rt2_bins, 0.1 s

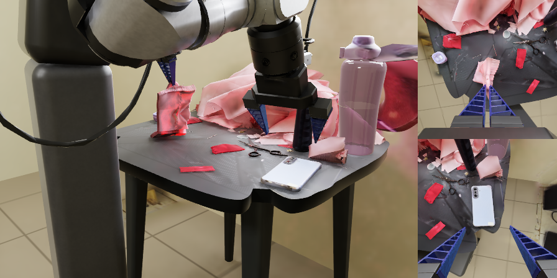R 311 -254 120, 44 21 -87, 42 -91 0, 102. L 252 171 174, 30 2 -95, 9 -100 1, 9. Camera -194 -793 330, 48 82 -29, 86 -51 0

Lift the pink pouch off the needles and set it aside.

0 128 128 128 128 128 128 0 129 114 116 128 128 128 255
